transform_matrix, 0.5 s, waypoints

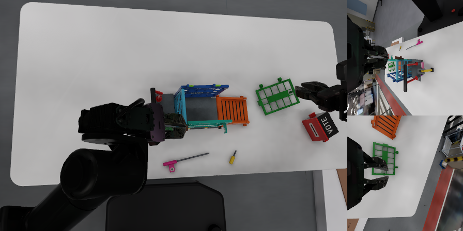R 527 -407 76, 50 10 -86, 35 -93 10, 23. L 369 57 228, 3 -71 -71, 100 4 0, 0. Camera 300 194 843, 15 -18 -97, -3 -98 18
right matrix: 0.792 0.353 0.497 0.527 0.353 -0.930 0.098 -0.407 0.497 0.098 -0.862 0.076; gripper: 0.023
left matrix: -0.027 0.999 0.028 0.369 0.707 0.039 -0.706 0.057 -0.707 0.001 -0.707 0.228; gripper: 0.000

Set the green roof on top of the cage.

right matrix: 0.804 0.321 0.500 0.529 0.328 -0.942 0.077 -0.414 0.496 0.102 -0.862 0.064
left matrix: -0.027 0.999 0.027 0.368 0.707 0.039 -0.706 0.057 -0.707 0.000 -0.707 0.228
